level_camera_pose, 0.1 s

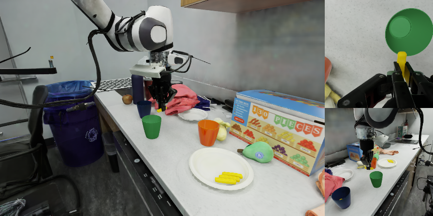R -4 242 616, 1 100 3, -76 -1 65, 11. Camera 357, -1 37 93, 100 1 0
R499560404501600503424499565011

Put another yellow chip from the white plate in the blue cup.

R496560413500600501428500569000
